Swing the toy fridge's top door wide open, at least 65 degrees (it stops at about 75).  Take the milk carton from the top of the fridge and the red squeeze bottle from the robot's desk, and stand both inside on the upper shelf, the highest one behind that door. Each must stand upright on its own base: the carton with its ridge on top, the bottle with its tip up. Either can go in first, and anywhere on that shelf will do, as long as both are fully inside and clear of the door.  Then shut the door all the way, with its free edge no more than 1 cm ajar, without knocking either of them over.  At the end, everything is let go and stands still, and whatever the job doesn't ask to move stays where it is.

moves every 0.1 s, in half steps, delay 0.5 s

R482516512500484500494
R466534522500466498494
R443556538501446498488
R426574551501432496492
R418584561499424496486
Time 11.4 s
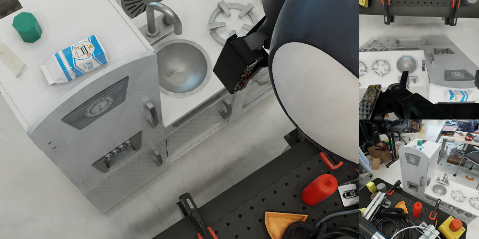C570 R524622307494600503419497441087e594543205

R415586568499420494492
R413582574501418494487
R412578579501418494492
R412578579501418494486
R412578579502418493492
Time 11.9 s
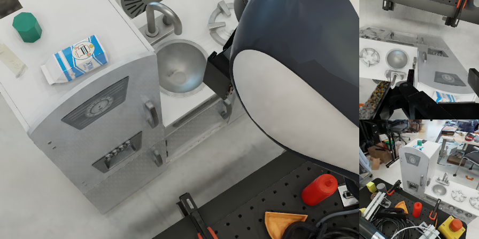C570 R517629310494600503437498423073e590541212

R410578579503418495487
R408578580503418495493
R408578580503418495486
R408580580501418496492
R408588578501420496487
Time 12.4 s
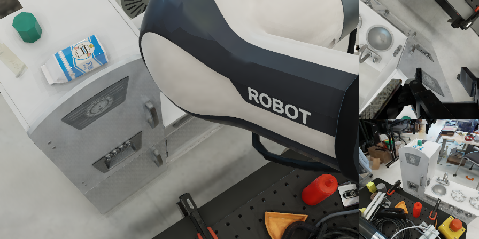C570 R503645319496600500482499402052e578538231

R408596578501420498493
R426598561501442498494
R447596546502462500500
R467566533502480500500
R479534525502488500500
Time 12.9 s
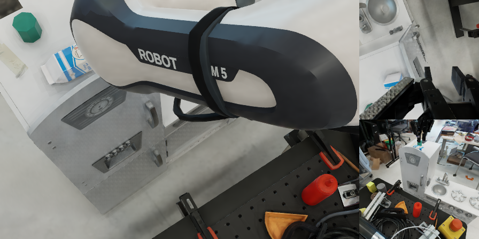C570 R489659329499600499532500405033e562542248

R485506522504494501500
R486492520504494501500
R490492517504496501500
R491494514
R493496512
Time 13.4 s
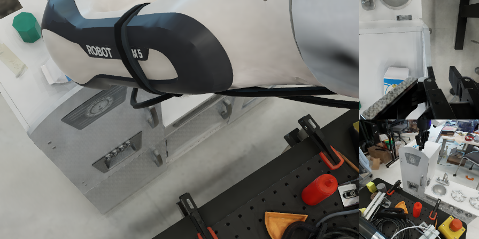C570 R480676335501600498557498418026e550550260

R496500509
R497502505
R499504502
R499504502
hold
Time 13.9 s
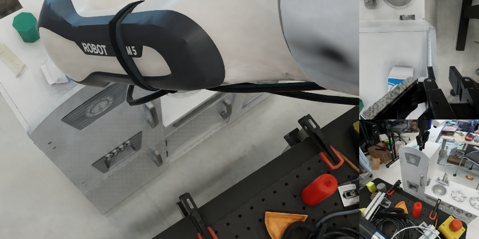C570 R479676337500600499559499419026e549551261

hold
hold
hold
hold
R502524500
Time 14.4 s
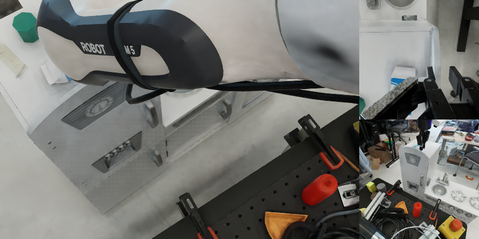C570 R479676338500600500559500420026e548551262

R500548500
R502566500500500500493
R503574497500500500493
R513556478498512500495
R524536461498522500500
R537512430499542502500
R545498405500558502500
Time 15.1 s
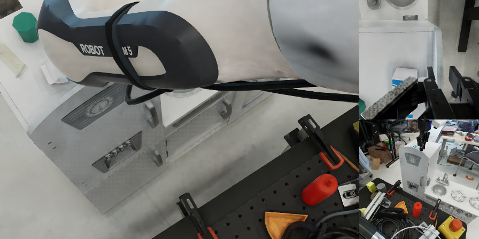C570 R478679338500600500559500420026e547552263

R547490378500568502500
R549484359498572500500
R543482352498572500500
R538480351499574502500
R527482354500574502500
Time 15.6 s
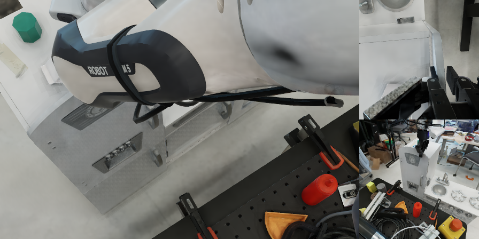C570 R480689336501600500551500414019e545555265

R519484358500576502500
R508484360500576502500
R499486367500574502500
R488486373500574500500
R479488378500572500500
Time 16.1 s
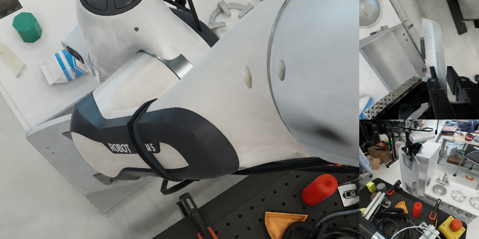C570 R483689315501600500512500401019e549548255

R479490396500564500500
R479492412502556500500
R495492444502538500500
R509494467500524500500
R517494484500514500500
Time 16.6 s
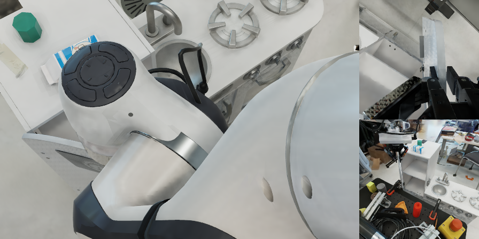C570 R479689293500600499468500405019e552544246

R520494491500510500500
R520494491500508500500
R520494491500508500500
R519494491500506500500
R515494494
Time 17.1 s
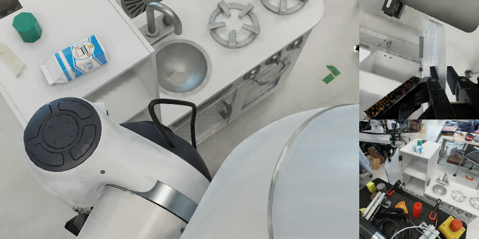C570 R473688281500600500446500416019e551544243

R509496496
R504498499
hold
R496502499
R496502499
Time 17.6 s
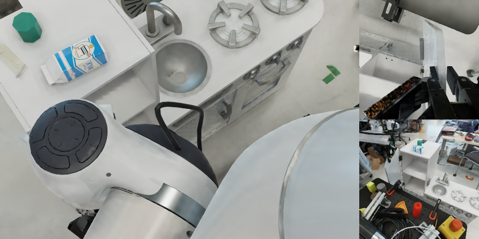C570 R475688280500600500443500418019e553543242

R496504499
R496504501
R497504503
R497504503
R497504503
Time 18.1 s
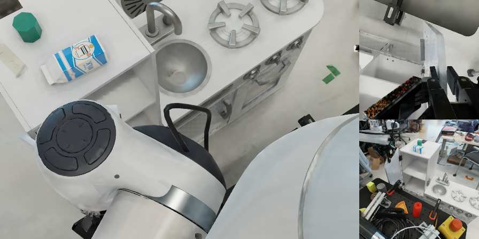C570 R477687280500600500442500418019e554543242

R496504501
R496504501
R496502501
R496502501
hold
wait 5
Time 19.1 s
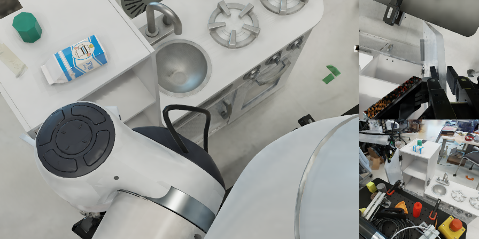C570 R476687279500600500442500418019e554543242

hold
R502468500500500500508
R502436500500500500508
R528412506493506496514
R556394511484514492509
R600418523470524487509
R630450535459532483500
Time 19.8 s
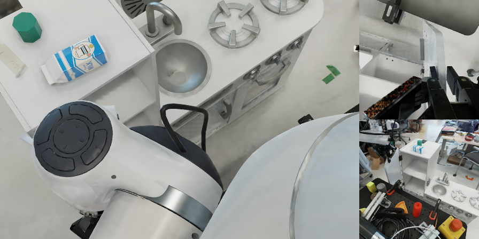C570 R476687280500600500442500418021e554543242

R649480540452534481500
R652498542448536482500
R645504537446536482505
R638506535446536482505
R632508536444536482506
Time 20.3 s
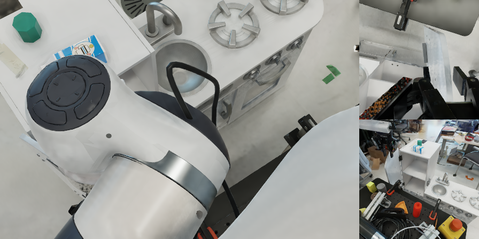C570 R482676283504600493435497424038e562541240

R628510537444538482500
R625510540445538484500
R623510542445538484500
R621510543443538485505
R621510543443540485505
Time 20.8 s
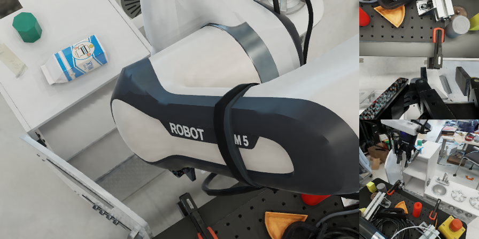C570 R511676292512592463417489445044e565541245

R616524538441542485508
R611540533439544486500
R582572509439544486510
R557600490441544485507
R526604481453532493506
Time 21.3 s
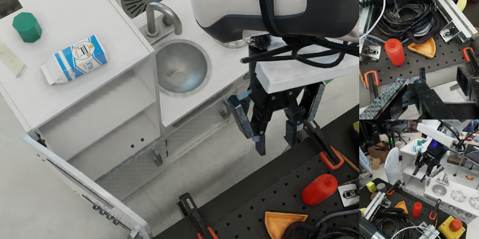C570 R539678300510575434404489472049e560547260

R506594480466522496500
R489556490478512503500
R479516499487506507500
R475490506494506510500
R475476508496506511500
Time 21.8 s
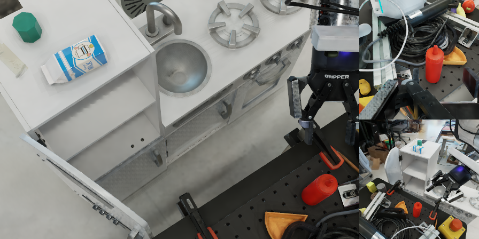C570 R560689303497550413400499503062e556563283

R479474505496508511500
R480476501496508509500
R485480499496506509500
R489486498498504507500
R493492498
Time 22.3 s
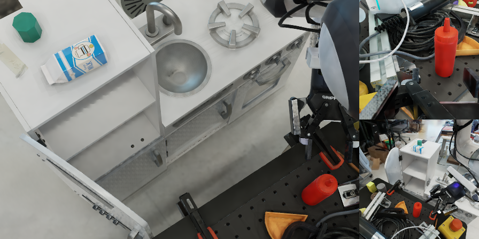C570 R562702300496541409400504507063e552577293

R498496499
hold
hold
R499502496
R501502496
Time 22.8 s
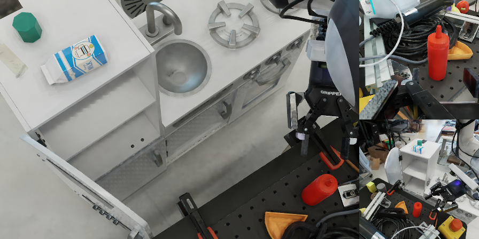C570 R560699301491539408400501510063e554576293

hold
R503502497
R503502497
R503502497
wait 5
R499504480502500500496
R497506462
R494508450
R492506459
R491504463
R488504468
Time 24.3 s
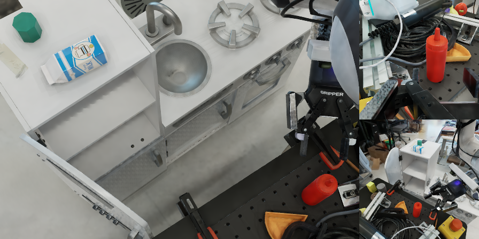C570 R559698300491538408401500510063e554576293

R489504472
R490504474
R489506478
R490506484
R490506484
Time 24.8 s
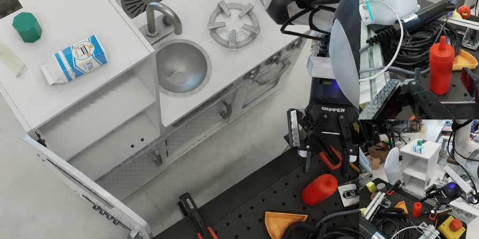C570 R559699293491537407400501510058e554574292

R490506484
R488506486
R489506490
R488506495
R489504498505500503460
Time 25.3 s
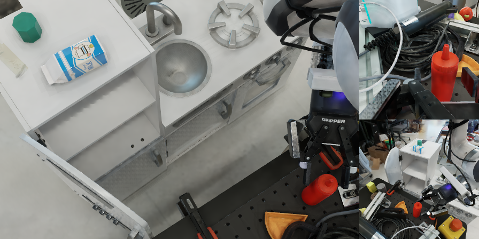C570 R559699289491537407400501510058e553572290

R490504500505500503460
R490506500504500501460
R492504500504500501460
R494502499502500501466
R496504501502500500467
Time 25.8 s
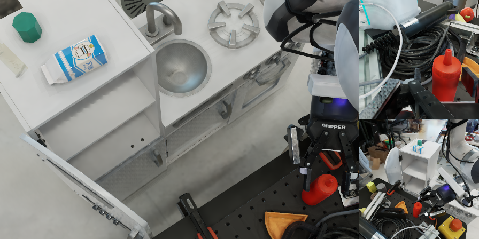C570 R559699287491537407400501510057e553571289

R498504500502500500467
R500502500500500500467
hold
hold
hold
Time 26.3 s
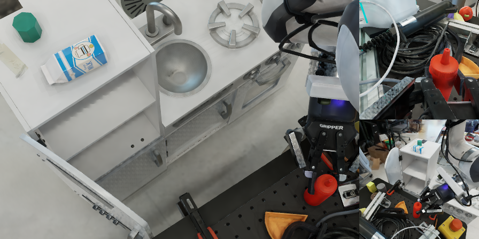C570 R558699287491538408400500510033e553570289

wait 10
R499474502
R497446505
R470428520500516500490
R444412532500532498490
R418416542498550499490
R405428549496558499490
R401440552494564499490
R401448552493564498490
R401454548491566498490
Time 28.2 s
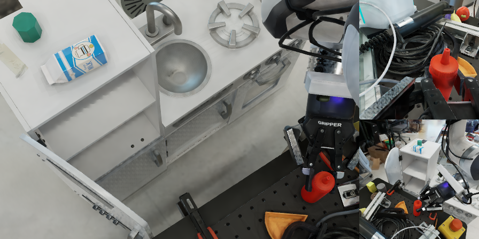C570 R555697288488540409401499512033e554568287

R400458545492564500490
R396466539494564499490
R395472535495564497490
R393480528495564497490
R392482522495564497490
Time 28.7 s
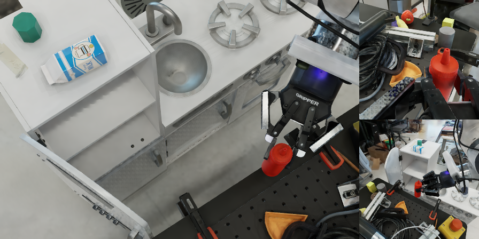C570 R536690298456541420412498547033e557563284

R391488516495564497490
R387492510495564497490
R386494507495562497490
R386496507495562497490
R385500509495560497490
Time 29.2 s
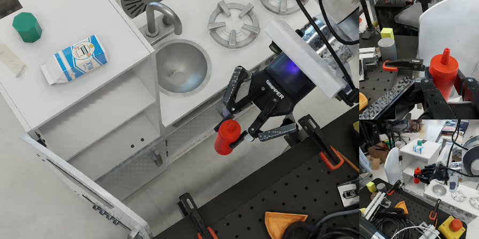C570 R515688308426539444439498579033e558560281

R383504511498560499490
R381522518498554499490
R378540523500550500490
R382568532500538500490
R387594542502528500490
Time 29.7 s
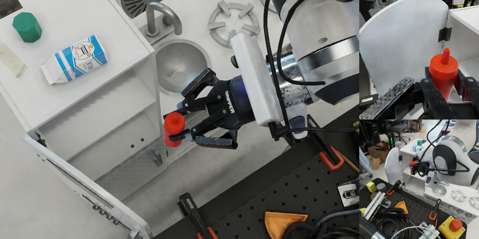C570 R493691312410538480478499597032e555557275

R391612553502518500490
R393622559502514500490
R399618557502514500490
R399610551502514500490
R404598544504514499490
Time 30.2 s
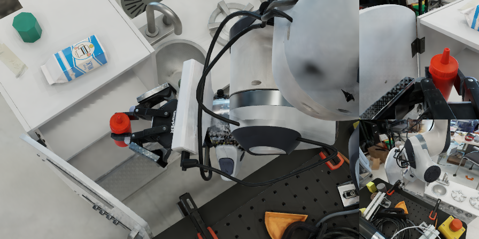C570 R471697315408539511513501599032e545559272

R405588539504514499490
R424574533504510499490
R439564529504506499490
R459552526
R469544526e493554524
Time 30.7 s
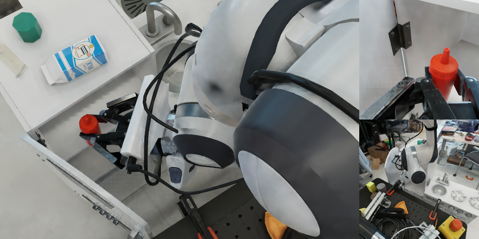C570 R455716321411539522525502597032e532576280

R477528524e501538520
R480514521
R485504522
R488504519
R490504519
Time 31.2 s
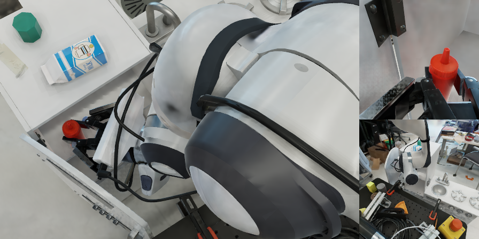C570 R445729324412540527530501595032e525588282

R490504517
R492504516
R494504510
R497504505
R500504500
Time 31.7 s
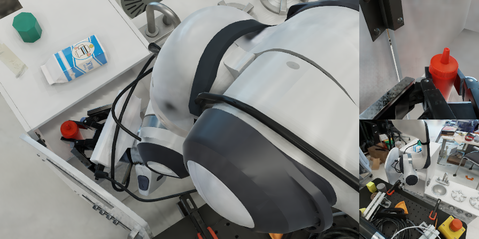C570 R444731324412540527530501595032e525591284

R501504498
R501504498
R501504498
R501504498498500500525
R503504497498500500525
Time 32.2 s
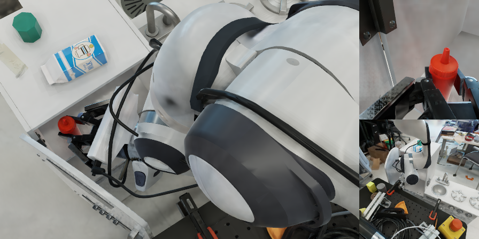C570 R442731327412539528531500595032e525593285

R503504497498500500525
R501500498500500500517
R498492499500498502508
R494486499
R496486499
R497488497
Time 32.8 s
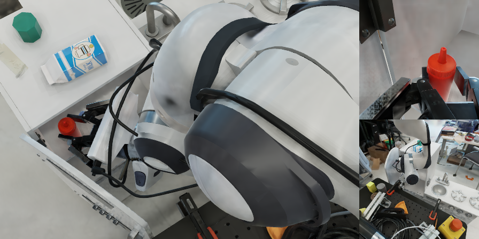C570 R443732327413539528531500595045e525593285

R499490496
R499490494
R499490496
R501492496
R520468491500496500500
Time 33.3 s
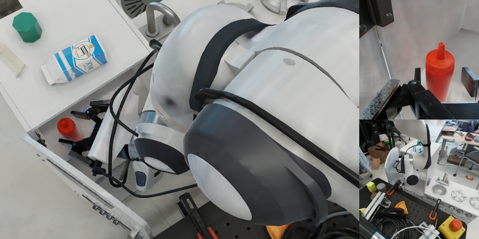C570 R443733327413539529531500595058e525594285

R539444484498494500500
R565416478498490500500
R585392476498488500500
R604380471498482499500
R617374466495478497500
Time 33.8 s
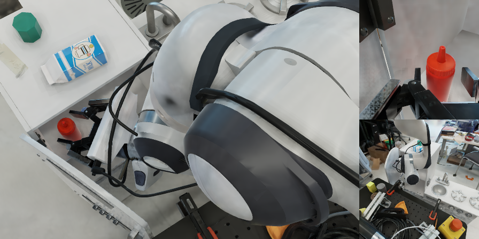C570 R442732327412539528530499595058e526592285

R620368461496472493500
R618364459495468489500
R594366465499462480500
R574372472501458469500
R545384483505458460500
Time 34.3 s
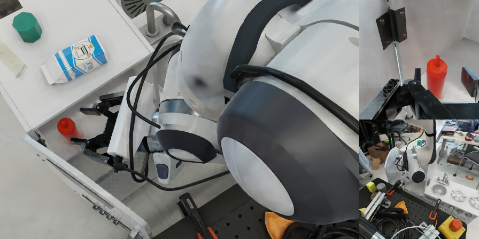C570 R452719323411541519520498598058e532580283

R525392492508458457500
R509406496512460454500
R500418500513460452500
R488430511515464449500
R480440521516470447500
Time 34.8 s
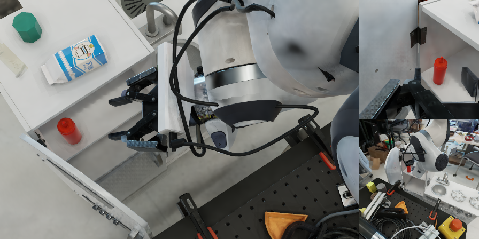C570 R470697319414550495492497600058e546559273

R470452530520476446500
R463460534522480445500
R455472537524486445500
R448480541526490444500
R443492545530496444506
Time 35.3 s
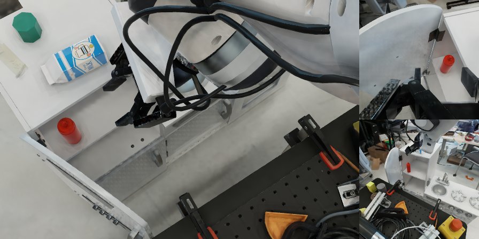C570 R473680318437574477461496592058e553548259

R437504548529500442506
R435514548529502440507
R433520553529504440500
R431522558531506439500
R430520560535506438500
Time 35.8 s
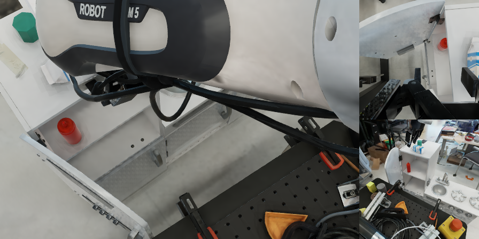C570 R467670322471594485446497584059e551547254

R433518557532506445500e375606518
R438516552529506450500e384610515
R456516539519506467500
R470514528509504479500
R484510518505504488500
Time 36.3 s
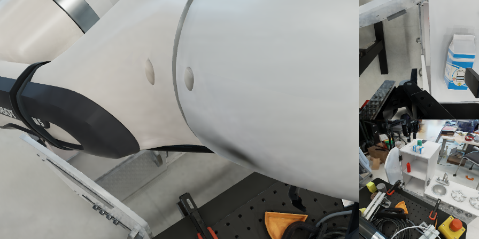C570 R458669329506600505445499583066e537554254

R493504512502504491500
R495500505501504494500
R496500501501504494500
R494504499
R494506499
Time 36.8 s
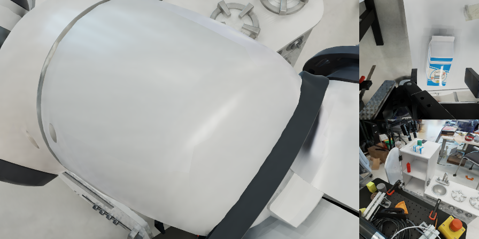C570 R450671335527594519445499584066e523566255

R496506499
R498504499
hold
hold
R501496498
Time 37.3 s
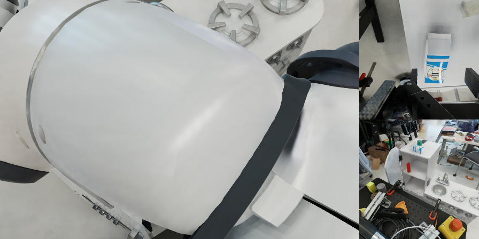C570 R450671336530593519446500584066e521568256

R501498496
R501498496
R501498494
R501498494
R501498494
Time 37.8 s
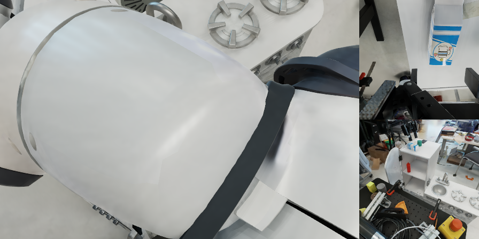C570 R449672336531593520446500584066e520570256

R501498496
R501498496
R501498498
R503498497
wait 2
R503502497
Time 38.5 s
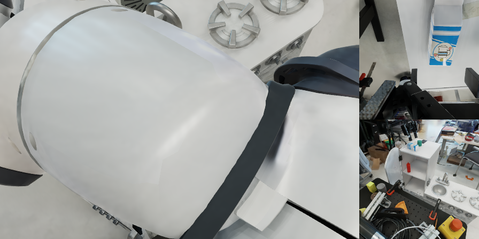C570 R449672336531593520447500585066e520570256

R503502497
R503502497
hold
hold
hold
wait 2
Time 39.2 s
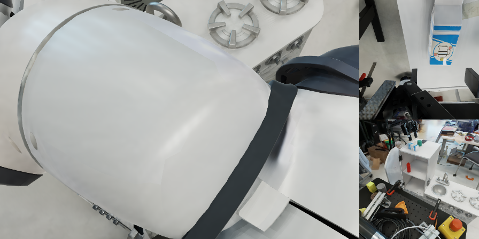C570 R449671336531593519447500585066e520569256

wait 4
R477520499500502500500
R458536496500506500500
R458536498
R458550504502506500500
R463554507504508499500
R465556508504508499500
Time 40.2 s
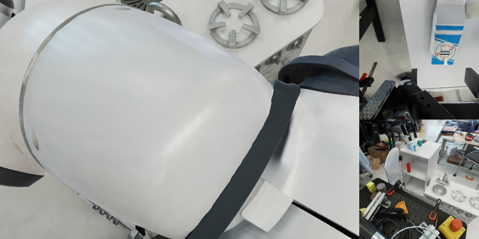C570 R449671335531593519447500585066e520569256

R465550510504508499500
R468544512504506501500
R473538515504506501500
R475534514504506501500
R475532514504506501500
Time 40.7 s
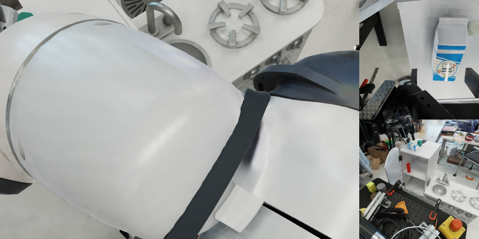C570 R446677333530594517447502585066e518573256

R477526516505506503500
R479526515505506503500
R479528515505506503500
R479526515505504503500
R479524515505504503500
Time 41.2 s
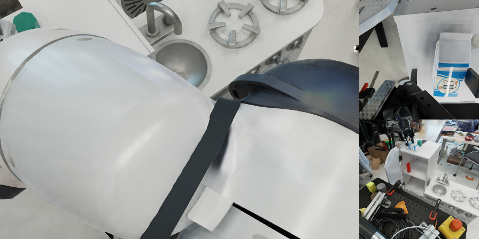C570 R444683332532593516448503585066e515577257

R479520515505504503500
R479516515505504503460
R479514515505504503460
R481512515505504503460
R487510513503504503460
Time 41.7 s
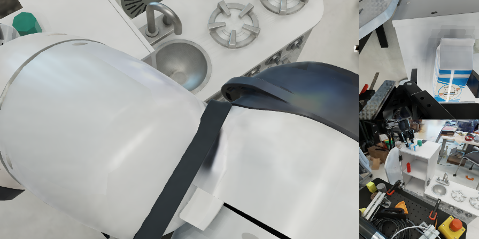C570 R444686332532593516448503586066e514579257

R492506510500502502460
R498502507500502500467
R503502503500500500467
R503502497500500500467
R505502495
